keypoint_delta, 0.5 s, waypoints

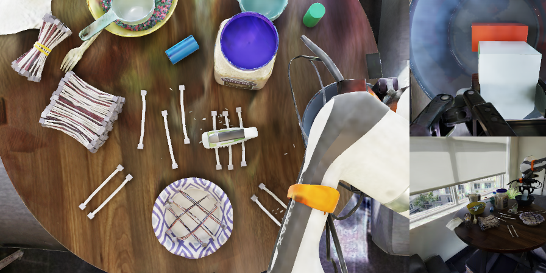R 273 781 57, 0 100 0, -6 0 100, 52. Camera 852, -3 100 5, 100 3 0

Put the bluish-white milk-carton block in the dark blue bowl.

R497498498498501541503501460
